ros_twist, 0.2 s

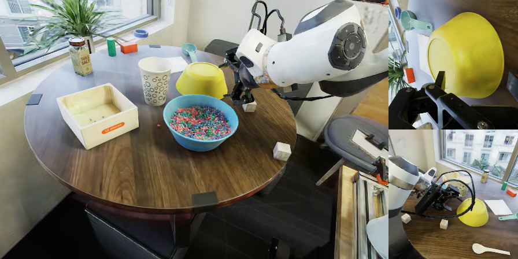R 588 -39 73, 68 -42 -60, -50 34 -80, 75. Camera 407 512 376, 31 -68 -66, -86 -50 12

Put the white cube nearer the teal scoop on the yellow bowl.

twist: {linear: {x: -0.053, y: -0.011, z: 0.006}, angular: {x: 0.38, y: 0.47, z: -0.22}}
gripper: {position: 0.070}
